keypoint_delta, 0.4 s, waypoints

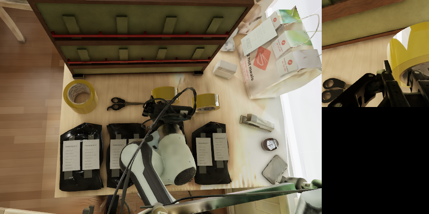R 88 837 257, -19 55 81, 96 26 5, 23. Camera 899, 13 96 26, 99 -13 0

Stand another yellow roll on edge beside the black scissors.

R498496499514508499484499498
